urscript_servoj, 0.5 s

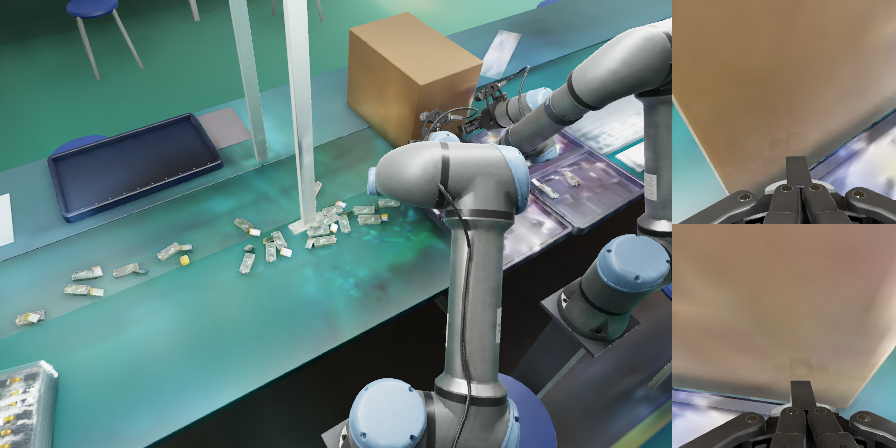R joints -96 -124 -119 18 101 -12, 657 -454 62, 71 12 -70, 17 -99 0, 0. L joints -125 -143 -83 8 92 -2, 652 -301 58, 66 -42 -62, -54 -84 0, 0. Camera -161 495 956, 56 -33 -76, -50 -87 0
servoj([-1.6751, -2.1561, -2.0799, 0.3079, 1.7614, -0.2047]) # right
rq_move(254) # right
servoj([-2.1823, -2.4988, -1.4486, 0.1439, 1.6042, -0.0344]) # left
rq_move(254) # left

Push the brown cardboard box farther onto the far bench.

servoj([-1.6736, -2.1517, -2.0584, 0.2815, 1.7606, -0.2035]) # right
rq_move(255) # right
servoj([-2.1759, -2.4976, -1.4275, 0.1219, 1.5994, -0.0304]) # left
